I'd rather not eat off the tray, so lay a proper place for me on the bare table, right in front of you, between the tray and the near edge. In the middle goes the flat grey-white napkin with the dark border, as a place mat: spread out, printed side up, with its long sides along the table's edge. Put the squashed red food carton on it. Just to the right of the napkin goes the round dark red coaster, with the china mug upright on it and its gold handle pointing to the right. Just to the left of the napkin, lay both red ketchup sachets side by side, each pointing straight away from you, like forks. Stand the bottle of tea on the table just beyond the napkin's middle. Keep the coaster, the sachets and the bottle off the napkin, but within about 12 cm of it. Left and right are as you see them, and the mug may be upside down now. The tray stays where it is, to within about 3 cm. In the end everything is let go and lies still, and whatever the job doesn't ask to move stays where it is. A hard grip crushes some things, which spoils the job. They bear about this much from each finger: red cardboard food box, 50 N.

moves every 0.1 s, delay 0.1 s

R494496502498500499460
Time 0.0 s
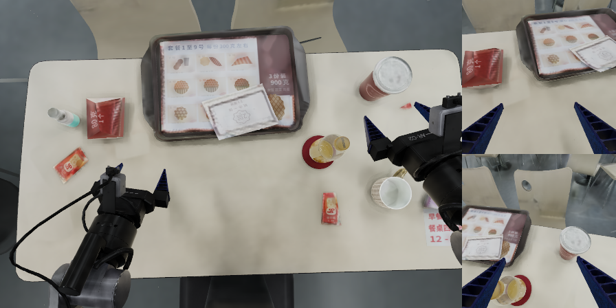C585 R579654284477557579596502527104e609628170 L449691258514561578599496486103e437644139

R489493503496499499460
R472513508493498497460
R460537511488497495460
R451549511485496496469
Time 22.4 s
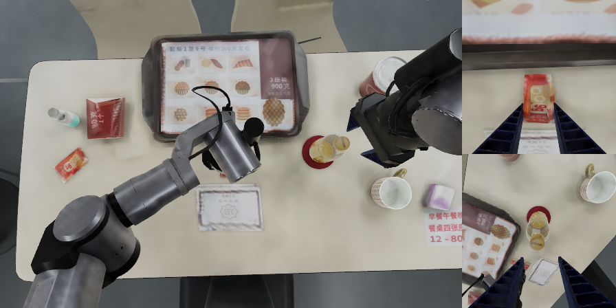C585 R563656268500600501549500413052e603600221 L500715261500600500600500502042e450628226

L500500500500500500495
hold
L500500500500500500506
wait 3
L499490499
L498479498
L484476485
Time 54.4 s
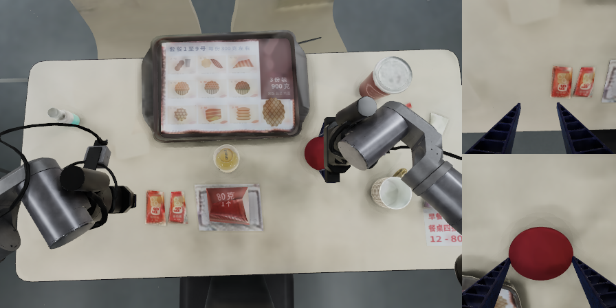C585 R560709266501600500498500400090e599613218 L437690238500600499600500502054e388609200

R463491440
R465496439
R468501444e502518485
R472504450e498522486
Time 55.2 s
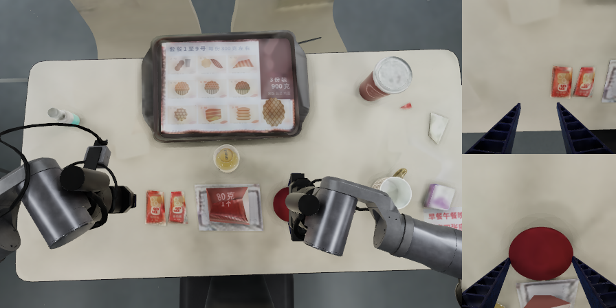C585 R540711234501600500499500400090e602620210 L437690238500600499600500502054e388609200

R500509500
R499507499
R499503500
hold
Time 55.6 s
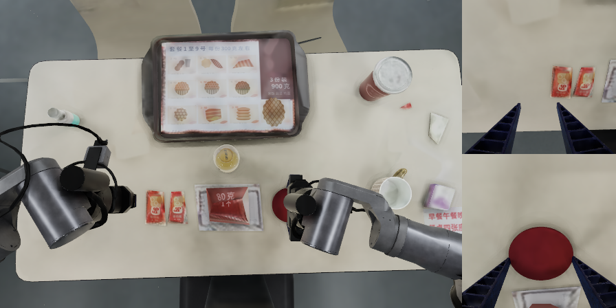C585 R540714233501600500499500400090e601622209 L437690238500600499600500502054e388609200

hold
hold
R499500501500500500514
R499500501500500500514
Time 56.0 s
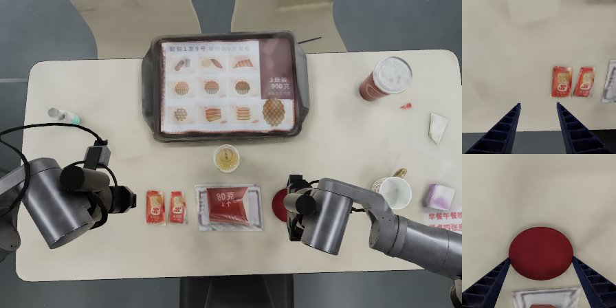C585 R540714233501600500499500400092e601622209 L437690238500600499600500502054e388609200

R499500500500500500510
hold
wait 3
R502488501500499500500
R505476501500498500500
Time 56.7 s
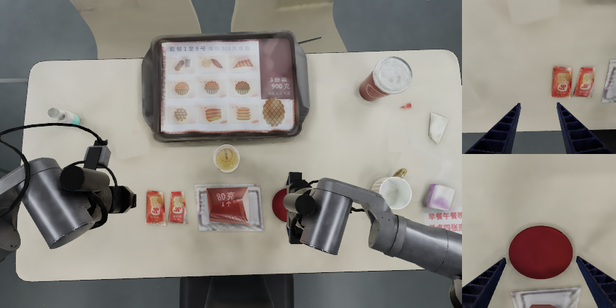C585 R540714233501600500499500400103e602621209 L437690238500600499600500502054e388609200

R528472507501487501500
R549473509501476501500
R563477512501473499500
R561481511501471500500
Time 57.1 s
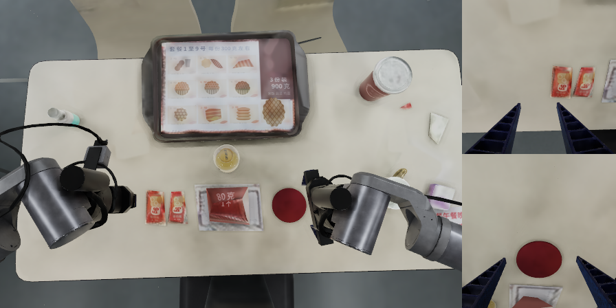C585 R554704235500600500524500403103e611609207 L437690238500600499600500502054e388609200

R563483512501471500500e524465477
R565483512500472499500e520469477
R565483511500473500500
R566483512501473500500
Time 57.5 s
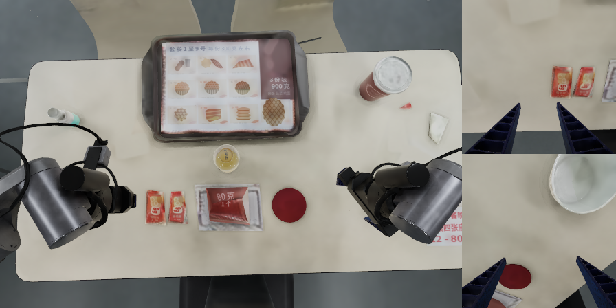C585 R579696238499600500565500424103e620595199 L437690238500600499600500502054e388609200

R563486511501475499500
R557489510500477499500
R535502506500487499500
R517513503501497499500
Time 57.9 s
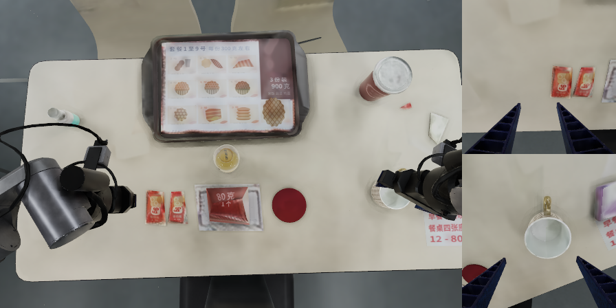C585 R601692241500600500588500452103e623586194 L437690238500600499600500502054e388609200

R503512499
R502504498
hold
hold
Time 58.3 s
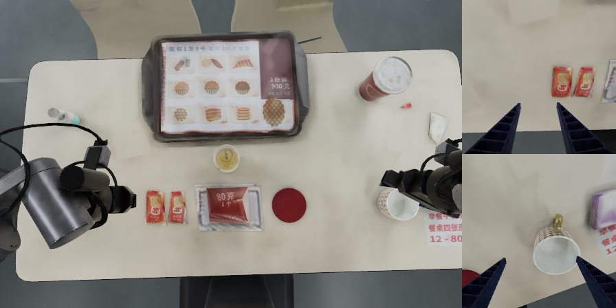C585 R604695242500600500589500454103e623587194 L437690238500600499600500502054e388609200

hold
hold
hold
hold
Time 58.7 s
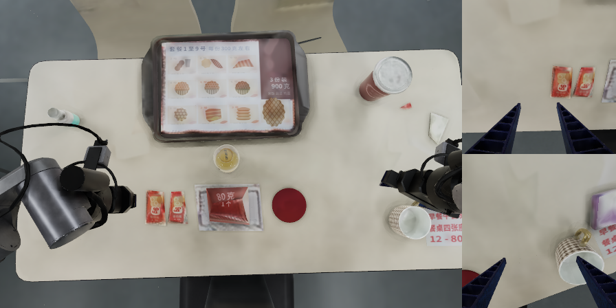C585 R604695242500600501589500454103e623587194 L437690238500600499600500502054e388609200

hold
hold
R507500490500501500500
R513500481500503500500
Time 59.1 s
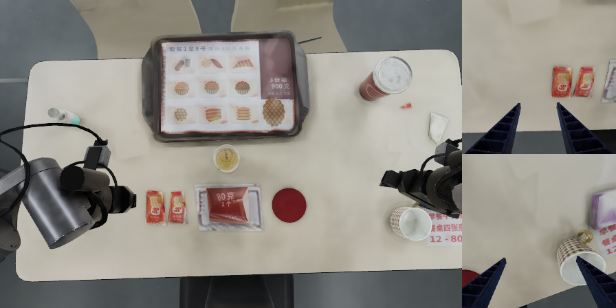C585 R604695241500600501589500454103e623586193 L437690238500600499600500502054e388609200

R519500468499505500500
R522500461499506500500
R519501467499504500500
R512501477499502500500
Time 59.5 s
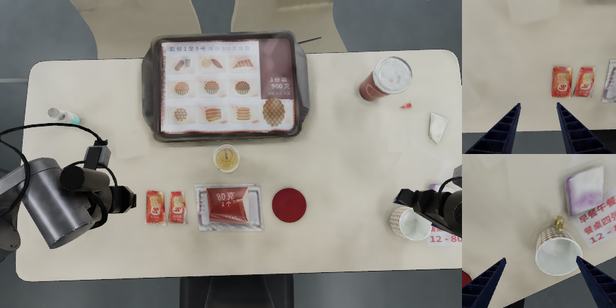C585 R612695229500600501585500448103e625579186 L437690238500600499600500502054e388609200

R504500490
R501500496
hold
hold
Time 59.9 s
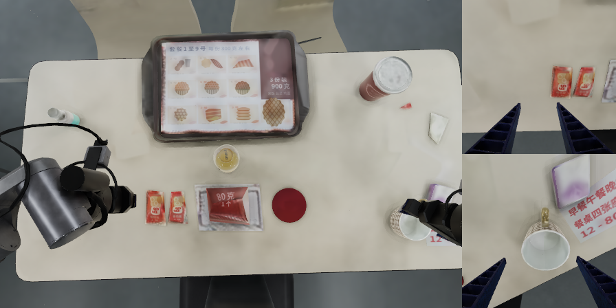C585 R614695225501600500585500447103e625577184 L437690238500600499600500502054e388609200

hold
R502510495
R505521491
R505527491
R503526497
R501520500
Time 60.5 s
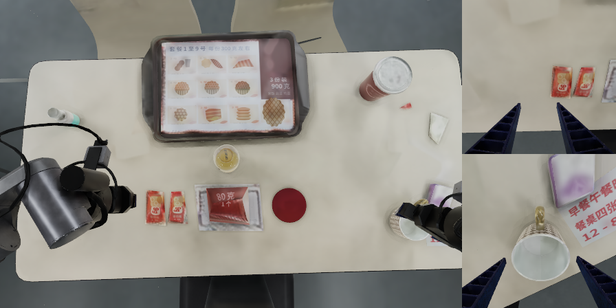C585 R615701223500600500585500447103e625580184 L437690238500600499600500502054e388609200

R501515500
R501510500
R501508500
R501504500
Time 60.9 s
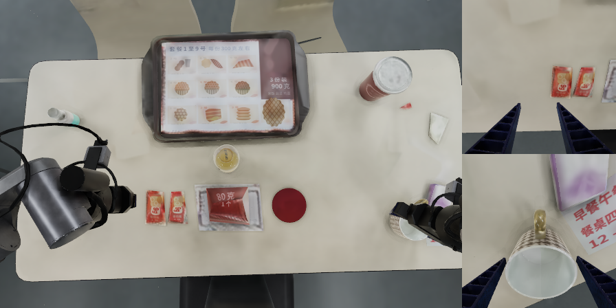C585 R615708223500600500585500447103e625586186 L437690238500600499600500502054e388609200

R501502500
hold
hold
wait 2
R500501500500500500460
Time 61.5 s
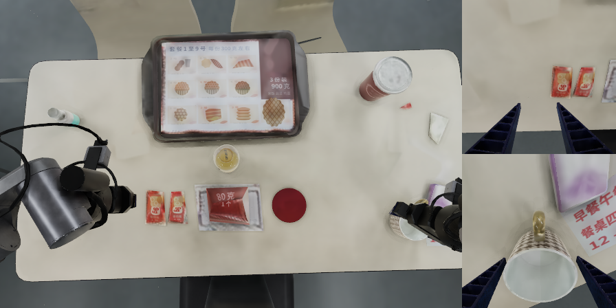C585 R615709223500600500585500447103e625586186 L437690238500600499600500502054e388609200

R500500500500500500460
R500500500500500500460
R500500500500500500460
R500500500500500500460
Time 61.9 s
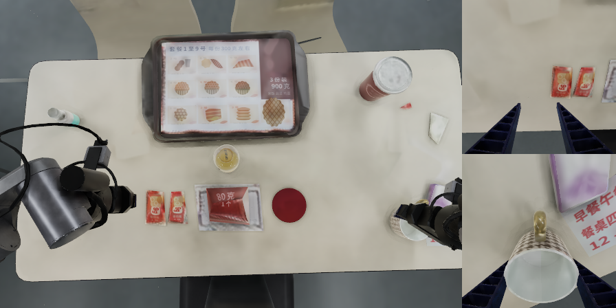C585 R615709223500600500585500447080e625587186 L437690238500600499600500502054e388609200

R500500500500500500460
R498489500500501500490
R497477500
R474475505500510500490
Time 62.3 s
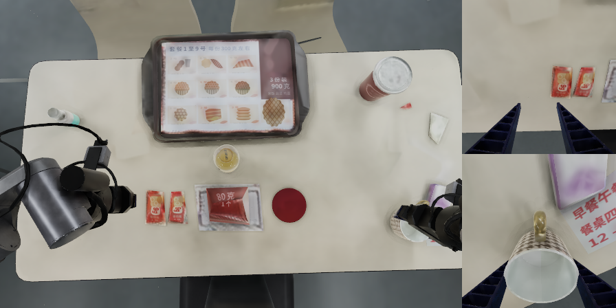C585 R615708222500600500584500446080e625586185 L437690238500600499600500502054e388609200

R451480510501518500490
R435488511501519502490
R433494510501520502490
R432497510501521501490
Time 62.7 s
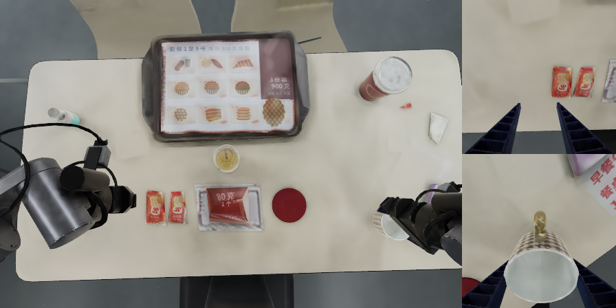C585 R597700225501600499566499425080e624585188 L437690238500600499600500502054e388609200

R433497510501521501490
R433496510501521501490
R434496510501521501490e481546521
R433496511501521501490e474550522
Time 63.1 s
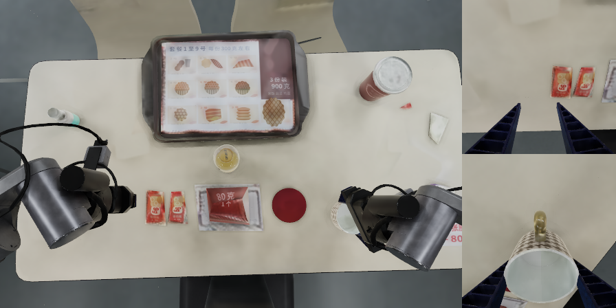C585 R570700229501600500538499407080e620598196 L437690238500600499600500502054e388609200

R433497509501522501490
R443500509501518501490
R453504507500514501490
R474512505500509500490
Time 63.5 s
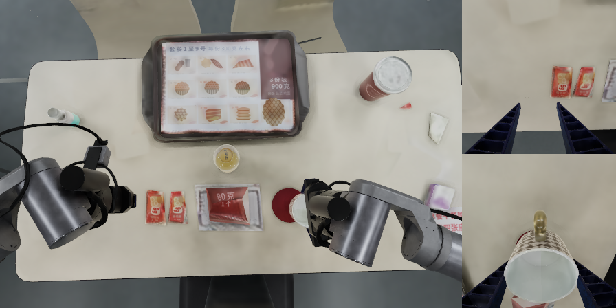C585 R546700232500600500509500400080e608616205 L437690238500600499600500502054e388609200

R486516503500504500490
R497515501
R498511500
R500508500e498507495
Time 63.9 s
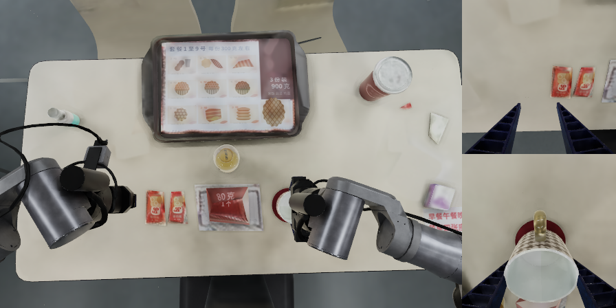C585 R540706233500600500503500400080e603622207 L437690238500600499600500502054e388609200

R499506500e498507495
R500502501
hold
hold
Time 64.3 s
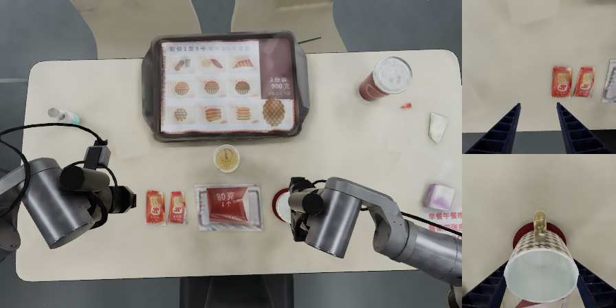C585 R540708233500600499503499400080e602624206 L437690238500600499600500502054e388609200

hold
R500499501501501500524
R500500501501500500524
R500500500500500500521
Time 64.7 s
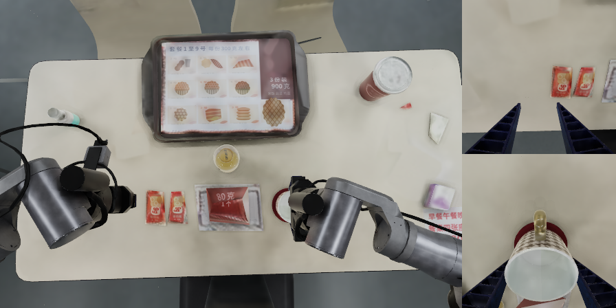C585 R540708233500600500502500400082e602624206 L437690238500600499600500502054e388609200

hold
hold
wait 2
R500489500
R501478500
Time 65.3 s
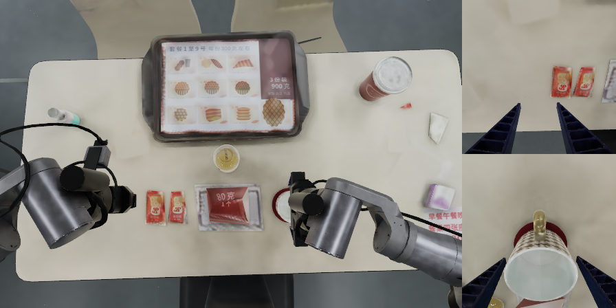C585 R540708233500600500502500400103e602624205 L437690238500600499600500502053e388609200

R516465503
R532459505
R549471508
R556486507
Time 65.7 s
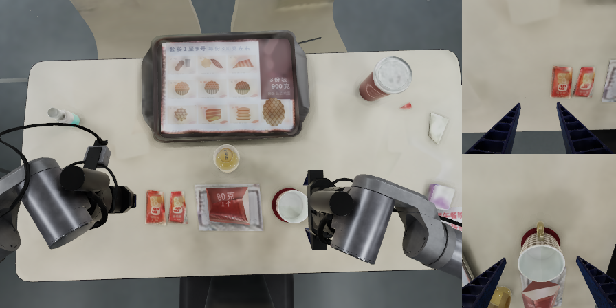C585 R550694234500600500502500400103e610613204 L437690238500600499600500502053e388609200

R558494505e528470469
R555495506e521473472
R541496504
R529497503
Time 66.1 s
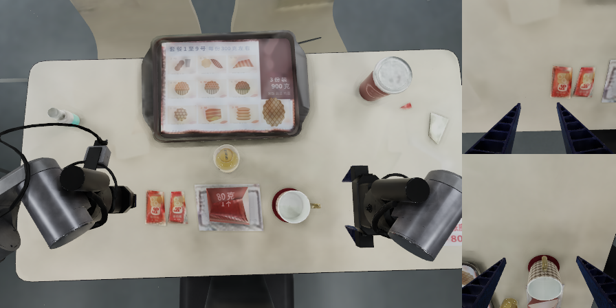C585 R572691236500600500503500400103e620601193 L437690238500600499600500502053e388609200

R513499501
R505500500
hold
hold
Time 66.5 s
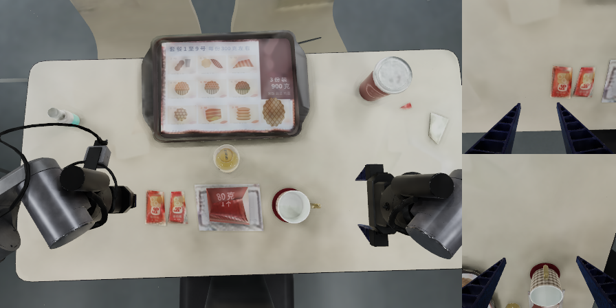C585 R577690237500600500502500400103e622597191 L437690238500600499600500502053e388609200

hold
hold
hold
hold
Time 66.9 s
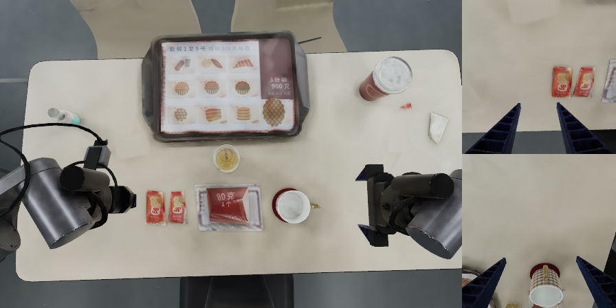C585 R577690236500600500502500400103e622597191 L437690238500600499600500502053e388609200

hold
hold
hold
hold
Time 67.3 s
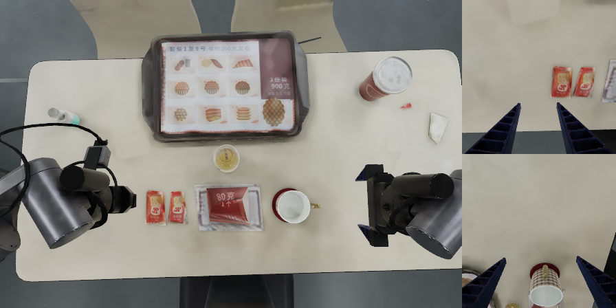C585 R577690236500600500502500400103e622597191 L437690238500600499600500502053e388609200

hold
hold
hold
hold
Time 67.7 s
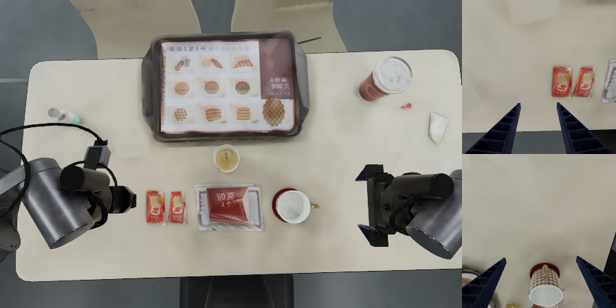C585 R577690236500600500502500400103e622597191 L437690238500600499600500502053e388609200

done
